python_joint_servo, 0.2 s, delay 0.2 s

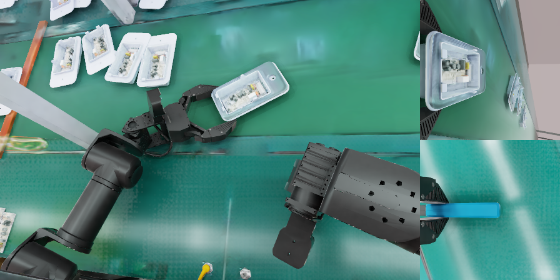R joints -30 -66 58 -135 45 -2 88, 311 -197 27, 19 -7 -98, 37 93 1, 20. L joints -14 21 -21 -82 10 8 -43, 517 16 10, 47 -82 -33, -87 -50 1, 101. Camera 156 -204 712, 33 33 -88, 11 -94 -32
right.servo_j([-0.520, -1.154, 1.004, -2.360, 0.779, -0.042, 1.534])
right.gripper.move(0.020)
left.servo_j([-0.241, 0.364, -0.372, -1.426, 0.176, 0.139, -0.757])
left.gripper.move(0.101)

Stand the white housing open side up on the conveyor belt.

right.servo_j([-0.525, -1.148, 1.026, -2.360, 0.821, -0.049, 1.531])
right.gripper.move(0.000)
left.servo_j([-0.255, 0.373, -0.390, -1.401, 0.190, 0.109, -0.750])
left.gripper.move(0.060)
